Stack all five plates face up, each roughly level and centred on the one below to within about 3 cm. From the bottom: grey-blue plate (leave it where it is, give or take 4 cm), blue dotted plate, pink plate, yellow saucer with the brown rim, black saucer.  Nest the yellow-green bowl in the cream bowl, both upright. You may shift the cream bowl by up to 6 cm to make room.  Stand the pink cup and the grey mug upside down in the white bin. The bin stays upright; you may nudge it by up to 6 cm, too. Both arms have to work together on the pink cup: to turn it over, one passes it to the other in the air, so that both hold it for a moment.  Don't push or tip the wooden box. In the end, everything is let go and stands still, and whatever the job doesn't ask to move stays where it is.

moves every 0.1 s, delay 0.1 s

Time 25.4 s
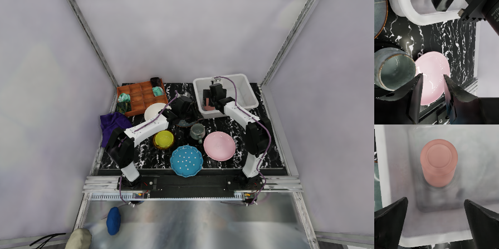C559 R542703414497561579600501503084 L523695378558562553574433496027

R540492442497503498500 L499539494491494535500
R552503450497503497500 L490536494493495531500
R559507457497502498500 L487529494495495525500
R569513466498501498500 L488517495498497517500
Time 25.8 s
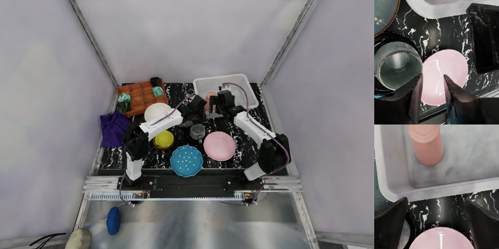C559 R552699397498561579600501501084 L527704377538579548589455503027

R570517471 L491507498500497511500
R558517477499497498500 L497501500502498507500
R546513483500495499500 L500499501502499505500
R528506490502493499500 L502499501502499504500
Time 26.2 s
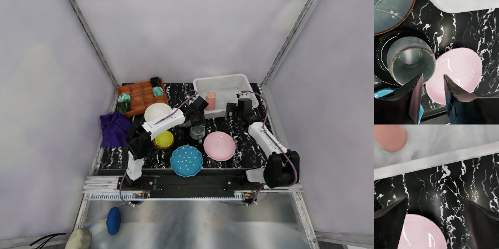C559 R575704388504564577600501494084 L523707376530584546593464505027

R518503493502493499500 L503500501502499504500
R508500496502494499500 L503500501502499503500
R502499498502495499500
R500499499502496499500
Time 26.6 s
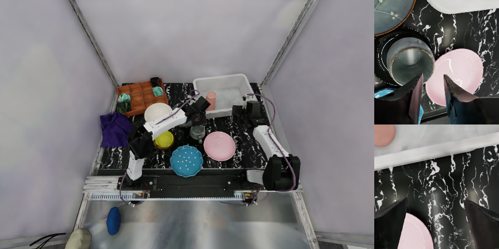C559 R581705386502564577600501497084 L524707376527584547594467505027

R501499498502497499500 L499499502
R501499498 L500499502
R502499498
R502499498
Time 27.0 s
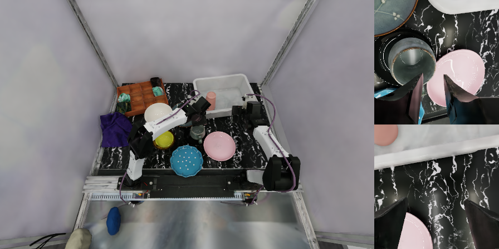C559 R581705386500563578600501499084 L524707376526584548595468505027

R502499499
hold
hold
hold
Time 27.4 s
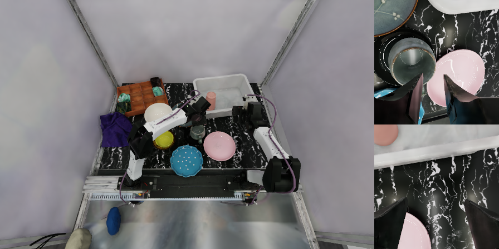C559 R581705386500562578600500500084 L524707376526584548595468505027

hold
L502504501
L504509502499501500500
L509520503498501501500
L513530505497501503500
L515533505497502503500
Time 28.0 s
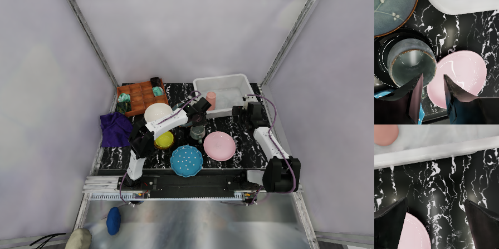C559 R581705386500562578600500501084 L525710376525585547595469506027

L516530504498502502500
L515523502499502501500
L515517501499502501500
L515512500
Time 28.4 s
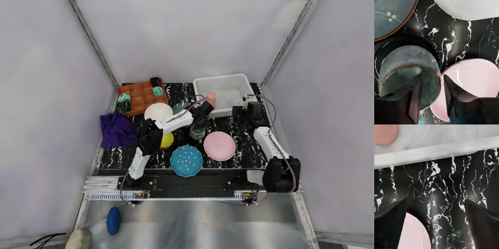C559 R581705386500562578600500501084 L527722378520588543597475507027

L513511499499502500500
L508507497499502500472
L507502497500502500472
L506498497500502499482
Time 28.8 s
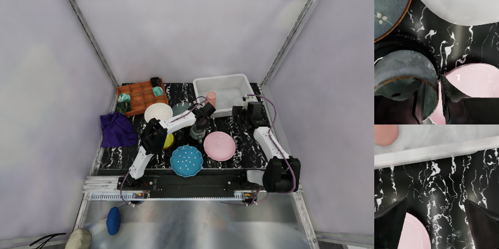C559 R581705386500562578600500501084 L529726378519589542597476506012

L504497498500501499495
L504497497500501499495
L504497497500501499495
L504497498
L504497498
L504497498
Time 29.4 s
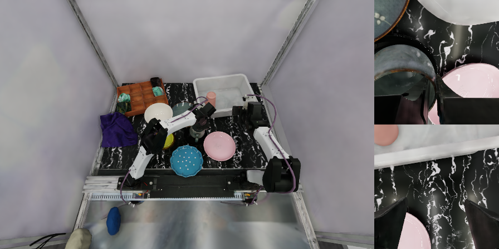C559 R581705386500562578600500501084 L530726378520589542597476506006

L502497498
L501497499
L500497500
L500497500
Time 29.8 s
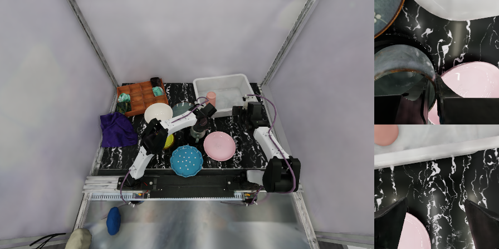C559 R581705386500562578600500501084 L530726378520589542597476505006

L500497500
L500497500
L500497500
L500498501
L500498501
L499498501
L499498501
L500498501
L500498501
L500498501
L500498501
L500498501
L500498501
L500498501
L497494501
L495489501502499499495
R497499499499500503500 L489477500503499497495
R493497497499499506500 L484465499504498495495
R483492493499498514500 L479453499505498489495
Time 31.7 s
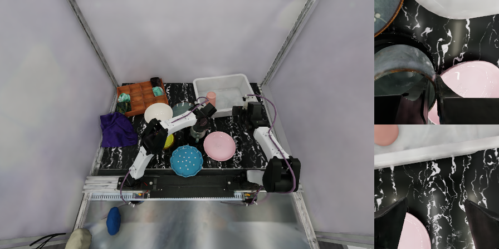C559 R581705386499562578600500500084 L530725377521589542597475505006

R474486490498497521500 L477448499506498484495
R464479487499496529500 L476451503507498476495
R458473485499496534500 L480456506508499470495
R453469485499495537500 L486460507508500465495
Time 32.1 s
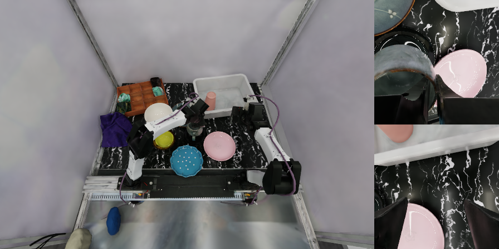C559 R575704383487563576598518501084 L523711376532583546592462505006

R451467484499495539500 L493458507509502462495
R450467484498494540500 L498454508510503459495
R450468483497494540500 L500449508511504457495
R450470482497493540500 L500444507512504455495
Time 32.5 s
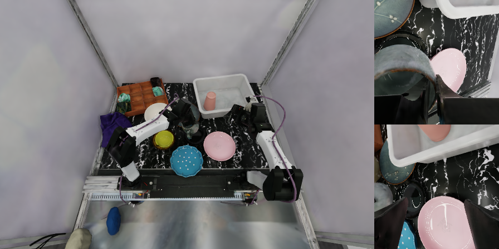C559 R563696378465555576587550504084 L515703377552568551578437505006

R450471482497493540500 L500441506513504455495
R449469482499493541500 L499438504513505454495
R448465483500493541500 L498435503514505454495
R447462483501492541500 L496433502515506453495
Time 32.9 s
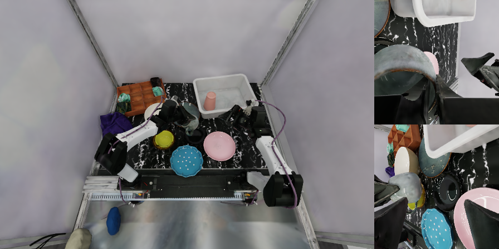C559 R552692373446543573563577501084 L512693379570543556551414502006

R449458485501493541500 L493430500516505453495
R453457486502493540500 L491428497516506454495
R455456486502494539500 L489427495517506455495
R462457488504495534500 L488433493516506460495
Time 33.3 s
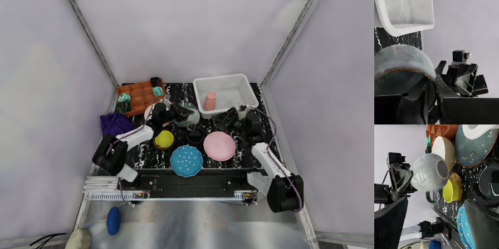C559 R538687368431523569532595500084 L509681381580512559517402496006

R468458490504497530500 L488445493515505465495
R479464496505499523500 L489462492511504473495
R487472499504501518500 L490473491509503480495
R494479501504501512500 L491482492507503486495
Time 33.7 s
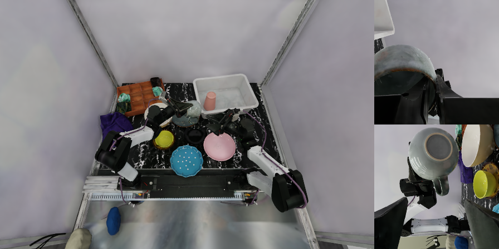C559 R528680364424504565506600501084 L507668382580483558488402487006

R496485501503501507500 L492487493506502490495
R497488501503501504500 L493493494505501493495
R497492501502501503500 L494498496504501495495
R497494500502500502500 L495500496503500496495
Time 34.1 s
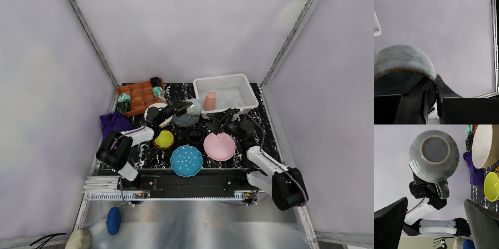C559 R527677364425498566499600502084 L507663381579475556481403484006

R497494500 L495502496503500497495
R497496500 L495501497503500497495
R498498500 L496497498503500497495
R499498501 L497492498504500497495
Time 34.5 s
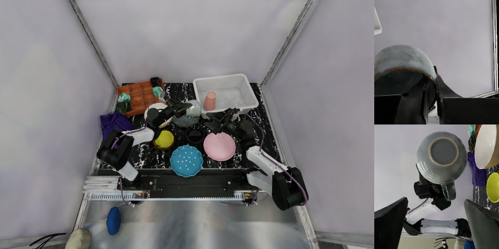C559 R527676364425496566498600503084 L506666381579475556480403485006

L498491497504500497495
L499493497503500498495
L500496498
hold
